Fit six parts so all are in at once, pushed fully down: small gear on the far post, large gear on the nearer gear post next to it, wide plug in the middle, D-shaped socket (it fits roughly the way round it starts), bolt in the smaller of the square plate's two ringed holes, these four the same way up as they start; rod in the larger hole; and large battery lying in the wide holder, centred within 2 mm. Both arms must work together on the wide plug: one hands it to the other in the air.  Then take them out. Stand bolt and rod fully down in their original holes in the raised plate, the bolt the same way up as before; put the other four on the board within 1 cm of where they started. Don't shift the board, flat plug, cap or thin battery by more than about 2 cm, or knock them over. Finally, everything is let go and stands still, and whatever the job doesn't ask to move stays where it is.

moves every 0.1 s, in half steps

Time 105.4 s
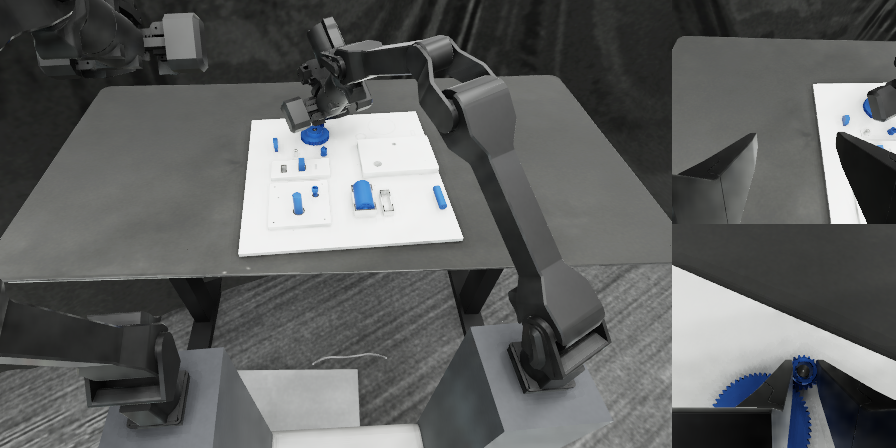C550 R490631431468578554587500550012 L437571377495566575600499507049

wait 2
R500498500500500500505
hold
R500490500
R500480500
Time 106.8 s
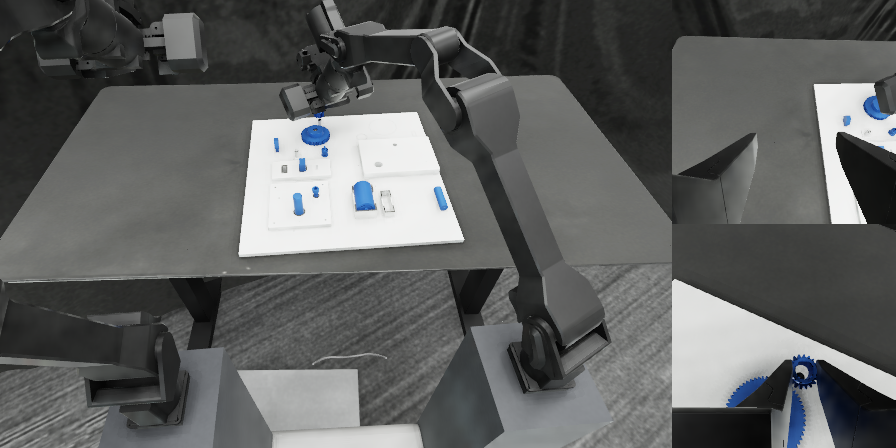C550 R490624431469578554587500550012 L437571377495566575600499507049

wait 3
R506500500
R525504497500504500500
R546510489499508499500
R562516482499510499500
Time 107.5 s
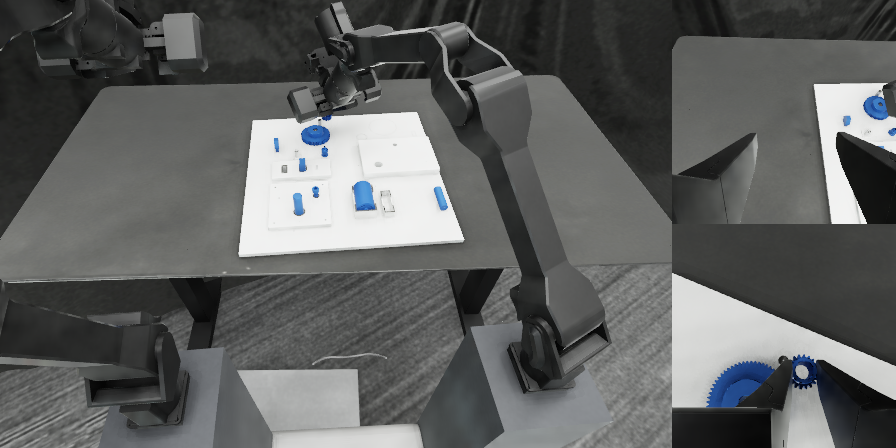C550 R496626430471579554588500547012 L437571377495566575600499507049

R570518473499510499500
R576522467499510499500
R570520464499510499500
R557516469500508500500
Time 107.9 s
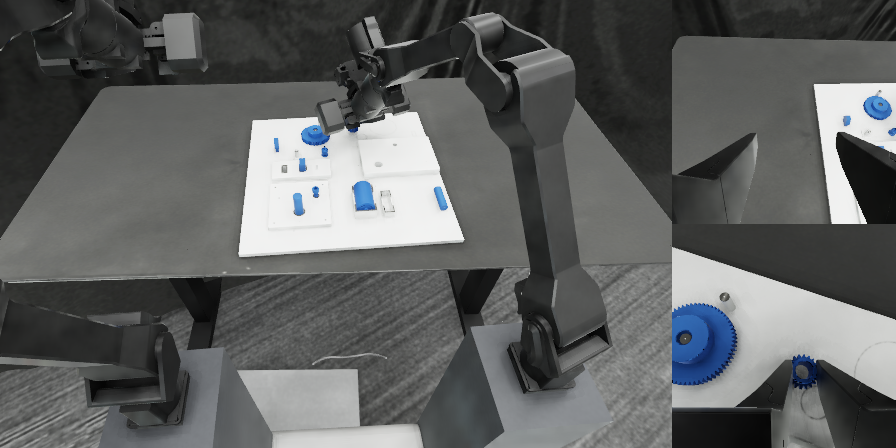C550 R510629423475579556591500541012 L437571377495566575600499507049

R536510479500506500500
R514504491
R504498498
hold
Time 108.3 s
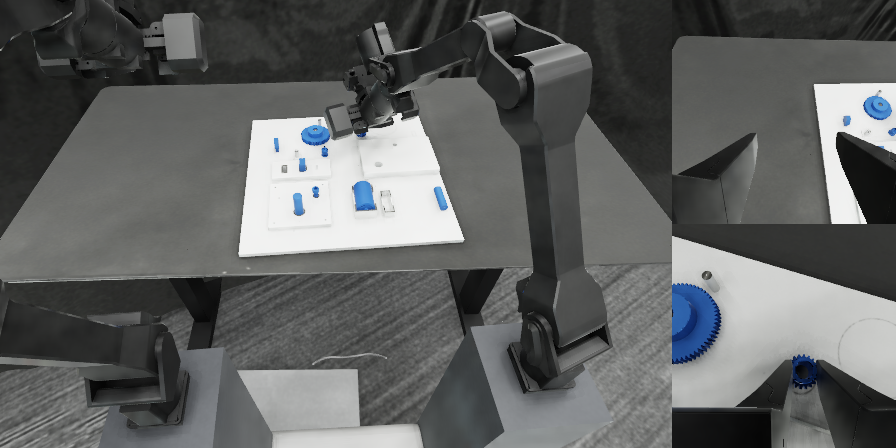C550 R513630421476579556592500540012 L437571377495566575600499507049

hold
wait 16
R501506499
R503510500
R504512498
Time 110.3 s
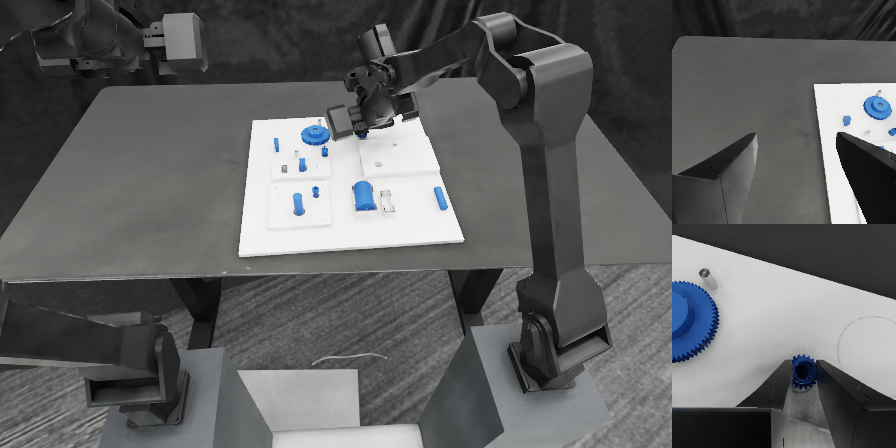C550 R513631421476579556592500539012 L437571377495566575600499507049

R503508500
R500508500
R500506500
R501504499
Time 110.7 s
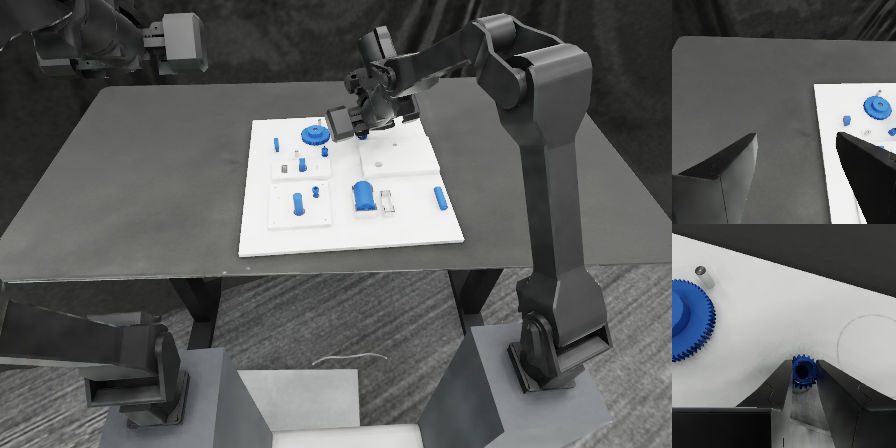C550 R513631421476579557592500539012 L437571377495566575600499507049

R500504500500502500516
R500504500500502500516
R501504499500500500509
hold
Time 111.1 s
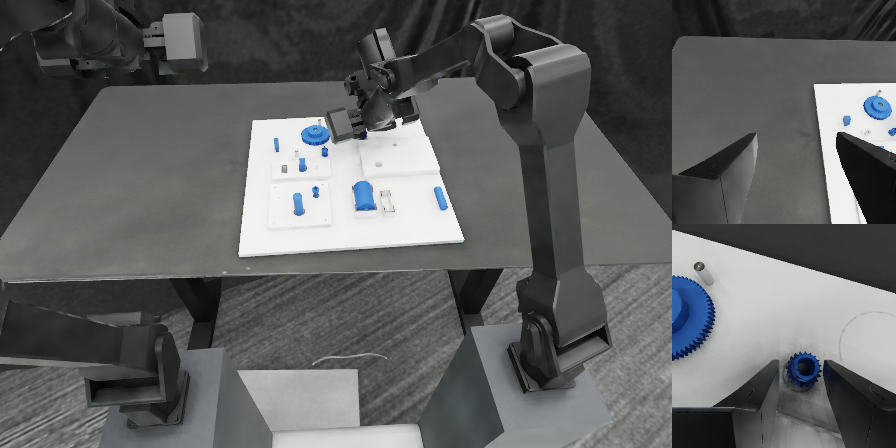C550 R513632421476579556592500539027 L437571377495566575600499507049

hold
hold
hold
R499490499
R499478499
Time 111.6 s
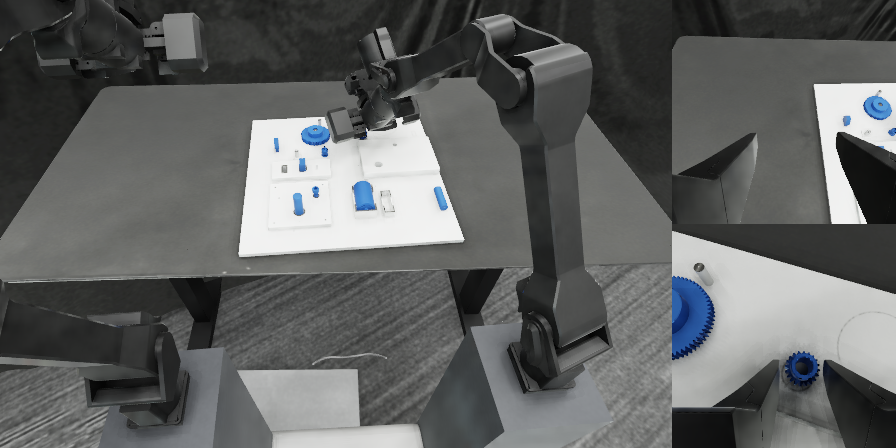C550 R514631421476579556592500539027 L437571377495566575600499507049

R500474500500500500521
R500474500500500500521
R501486501500500500510
R500496500
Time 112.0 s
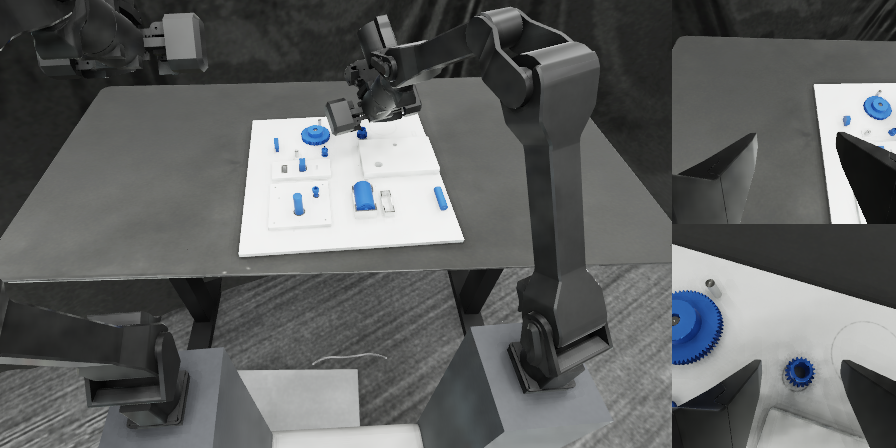C550 R513627421476579557592500539049 L437571377495566575600499507049

hold
hold
R493500502
R473500505496496499500
R448496508491490497500
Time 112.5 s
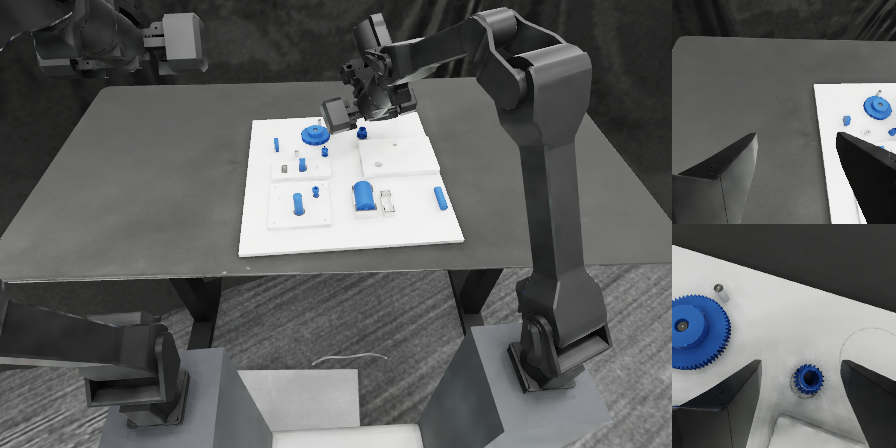C550 R510627422476580555591500541049 L437571377495566575600499507049

R429498507490486496500
R418496505490486496500
R415496499490484496500
R425498492490486496500
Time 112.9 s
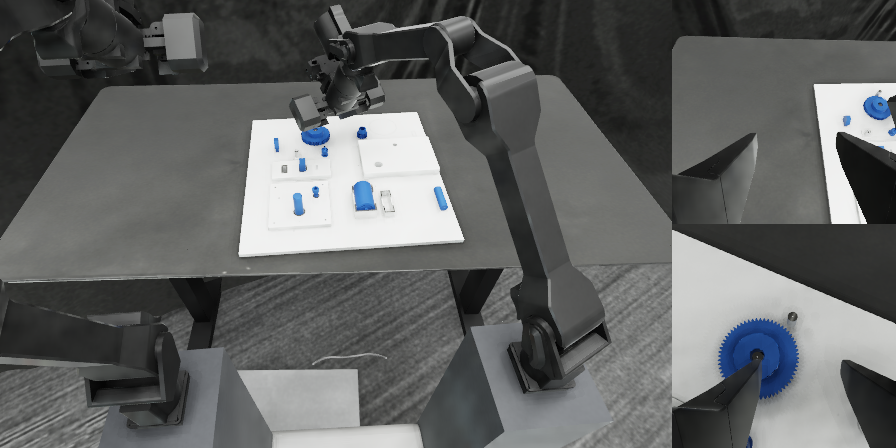C550 R494626422473585546587500550049 L437571377495566575600499507049

R440502490493488496500
R463502492496492499500
R486500498
hold
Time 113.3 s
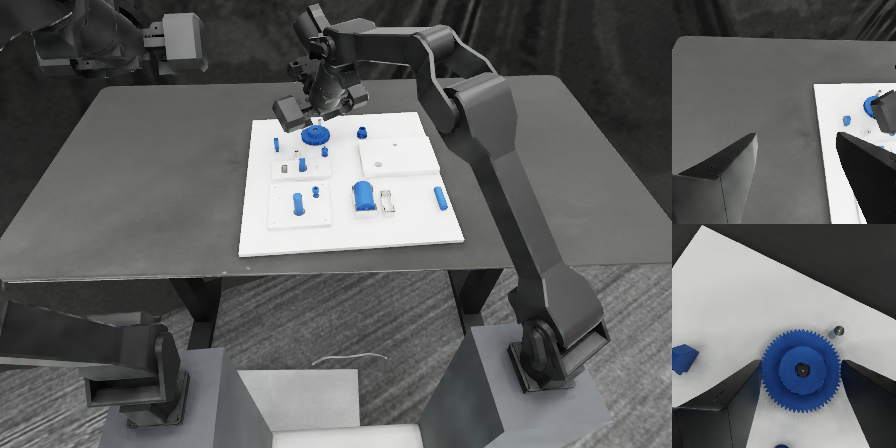C550 R488627421472586543584501554049 L437571377495566575600499507049

hold
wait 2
R500510500
R500520500
R501516499
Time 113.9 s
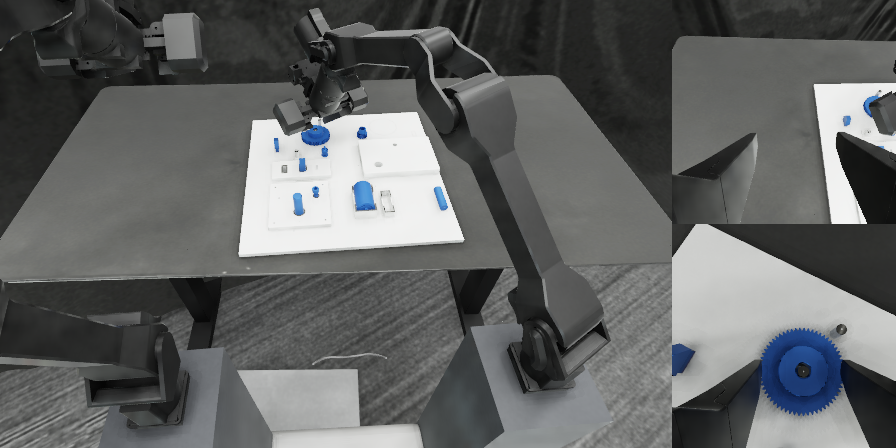C550 R488629421472586543584501554049 L437571377495566575600499507049

R501514499
R500514500
R501512501
R501508501
